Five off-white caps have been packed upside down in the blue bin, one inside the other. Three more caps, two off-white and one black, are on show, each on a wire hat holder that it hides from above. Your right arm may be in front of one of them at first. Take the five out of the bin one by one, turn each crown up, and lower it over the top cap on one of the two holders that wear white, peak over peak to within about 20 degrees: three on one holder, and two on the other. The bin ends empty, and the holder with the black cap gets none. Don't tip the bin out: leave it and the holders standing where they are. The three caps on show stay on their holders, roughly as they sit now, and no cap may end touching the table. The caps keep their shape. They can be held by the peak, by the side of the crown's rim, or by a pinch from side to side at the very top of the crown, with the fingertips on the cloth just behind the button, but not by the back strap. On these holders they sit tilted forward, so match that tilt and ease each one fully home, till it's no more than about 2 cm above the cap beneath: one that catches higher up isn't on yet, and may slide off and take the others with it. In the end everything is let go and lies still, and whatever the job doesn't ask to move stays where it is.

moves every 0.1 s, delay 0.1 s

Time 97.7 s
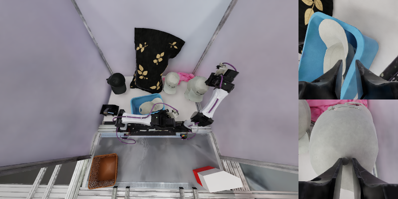C561 R624646376510552585599504485016 L526679321534554577549560437021

R512505503500502496490 L494508508502498503500
R512506503500502497490 L495507509502499503500
R511506503500502497490 L495506508502499503500
R510505502 L495504507502499502500
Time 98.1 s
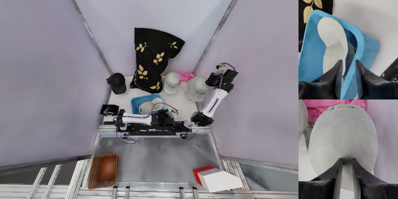C561 R626647377511551585599502486016 L526681322533554577549560437021

R509504500 L495502506502499502500
R508502499 L495501505502500503500
R507503499 L495500505502500503500
R507502499 L494500505502500503500
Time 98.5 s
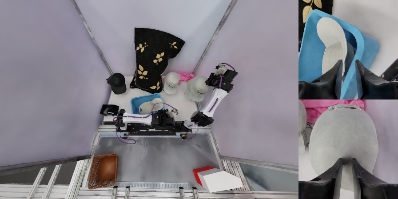C561 R626647377511551585599501486016 L526682322533554577550560437021

R507502499 L494500505502500503500
R506502499 L495500504502500503500
R504502499 L496498503
R502502500 L497496502
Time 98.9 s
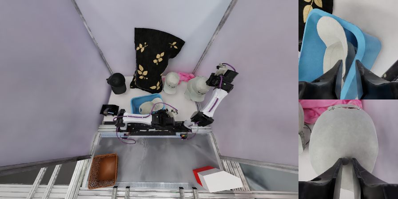C561 R628647377513551585599500484016 L525683323532555578548561437021

R500501500 L497496501
L497497501
L497497501
L497497501
L498496501
L498497501
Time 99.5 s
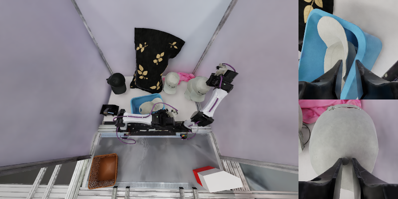C561 R628648377514551585599500484016 L525683323532554578548562437021

L498498501
hold
hold
hold
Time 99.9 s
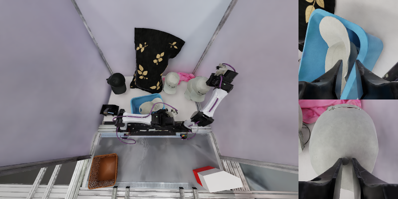C561 R628648377514551585599500484016 L525682324532554578548562438021

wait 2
R500504503500503503490 L500502501
R501510506500506505490 L500504503500499501500
R502514508500509506490 L499506504
R501515510501511507490 L500506505500498501500
R501519517502509505490 L500507504500498502500
